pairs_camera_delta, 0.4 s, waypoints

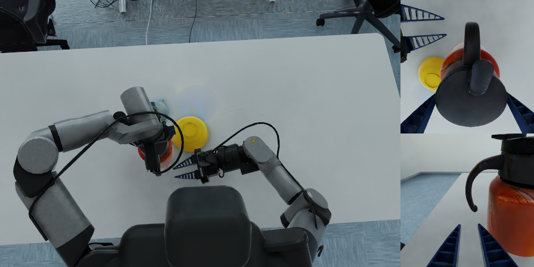R -79 136 1243, -95 28 13, -23 -93 30, 25. L -156 26 1166, -1 30 95, -98 18 -7, 97. Camera 1363, 0 -31 -95

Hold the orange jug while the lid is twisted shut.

R: position x=+0 y=+0 z=+0 rotation rx=+0.0 ry=+0.1 rz=+0.0 grip=+1 | L: position x=+70 y=-75 z=+26 rotation rx=-1.2 ry=+5.8 rz=+18.5 grip=-26
